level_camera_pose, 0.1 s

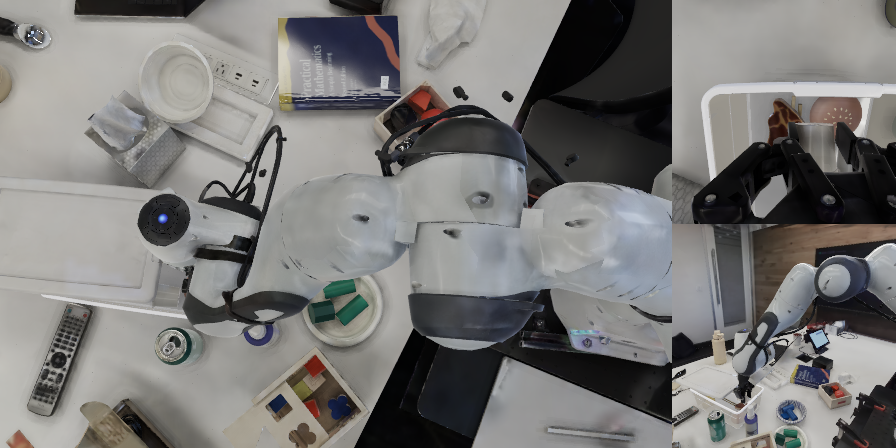R -232 1169 171, -3 100 -1, -13 -2 -99, 40. Camera 1264, 0 98 20, 100 0 0
R442792293497600499487498401040

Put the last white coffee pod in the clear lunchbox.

R440797292497600500486500401000
